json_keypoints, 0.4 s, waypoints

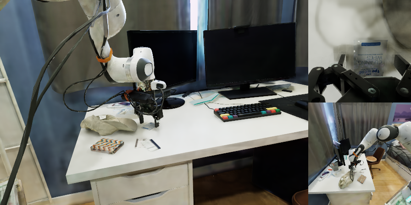R 597 312 8, -1 0 -100, -24 97 0, 87. Camera 122 -396 371, 56 78 -29, 79 -60 -8
{"arm": {"points": [597.7, 312.0, 128.0, 609.7, 259.4, 8.1, 584.0, 363.7, 7.9]}}

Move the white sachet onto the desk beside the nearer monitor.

{"arm": {"points": [596.8, 311.9, 126.8, 609.5, 260.0, 6.7, 583.9, 364.3, 7.0]}}
